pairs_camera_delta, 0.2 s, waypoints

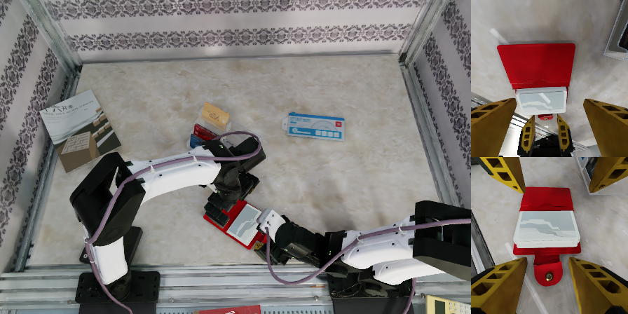R 80 205 941, -55 -4 83, 59 -72 36, 58. L 2 126 947, 17 52 84, 61 -72 32, 92. Camera 942, -4 -49 -87

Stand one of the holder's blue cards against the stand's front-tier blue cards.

R: position x=-4 y=+2 z=+1 rotation rx=-1.0 ry=-1.1 rz=-1.0 grip=-1 | L: position x=-6 y=+8 z=-5 rotation rx=-4.0 ry=-0.6 rz=-1.1 grip=+1
